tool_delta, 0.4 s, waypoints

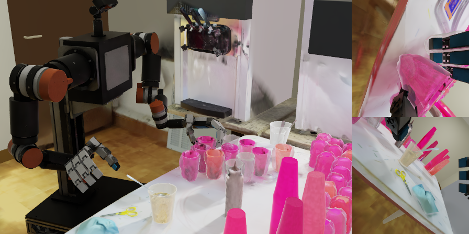R -255 724 1372, 74 62 -27, 35 -2 94, 141, tips -102 -34 150, -162 -199 128, -134 -218 125, -105 -237 123. L 135 779 1758, 2 82 -57, 100 1 5, 52, tips -100 58 140, -111 134 142, -76 136 136, -46 146 129. Camera 862, 0 34 94, 100 0 0

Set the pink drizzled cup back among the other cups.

Rt500500500i500500500m499499499r500500500 L500496500499500500531t499496502i491514502m485526506r486526509
